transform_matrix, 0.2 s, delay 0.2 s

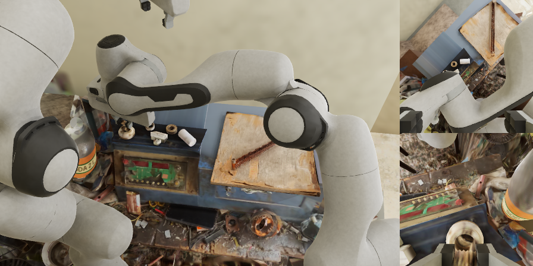R 355 311 334, 1 5 -100, 27 96 5, 19. L 313 168 717, 0 0 -100, -73 -68 0, 78. Camera -385 -14 1090, 69 9 -72, 13 -99 0
right matrix: -0.961 0.275 0.009 0.355 0.275 0.960 0.046 0.311 0.004 0.047 -0.999 0.334; gripper: 0.019
left matrix: 0.683 -0.731 0.001 0.313 -0.731 -0.683 0.003 0.168 -0.002 -0.002 -1.000 0.717; gripper: 0.078

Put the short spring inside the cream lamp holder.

right matrix: -0.961 0.276 0.014 0.354 0.276 0.960 0.048 0.306 -0.001 0.050 -0.999 0.316; gripper: 0.016
left matrix: 0.682 -0.732 0.000 0.313 -0.732 -0.682 0.003 0.168 -0.002 -0.002 -1.000 0.717
